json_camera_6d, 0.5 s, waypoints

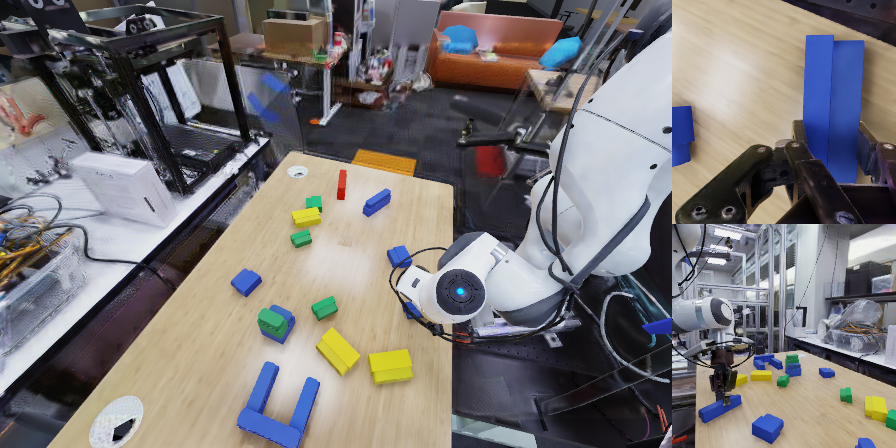R 243 224 723, 17 36 92, 12 92 -38, 38. Camera 696, 4 -69 -72
{"arm": {"position": [0.243, 0.224, 0.723], "rotation": [0.979, -0.172, -0.111, 0.118, 0.917, -0.381], "gripper": 0.038}}

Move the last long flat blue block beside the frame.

{"arm": {"position": [0.194, 0.186, 0.716], "rotation": [0.983, -0.150, -0.108, 0.050, 0.779, -0.625], "gripper": 0.000}}
